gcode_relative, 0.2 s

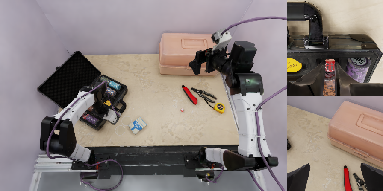R 374 -240 394, 85 39 -37, 42 -91 0, 90. L 254 259 67, -11 -11 -99, -86 51 4, 16. Camera -83 7 925, 47 0 -88, -1 -100 -1

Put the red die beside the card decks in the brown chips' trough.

T2 G91 G1 X0.0 Y0.6 Z0.0 A0.0 B0.0 C0.0 S0.0
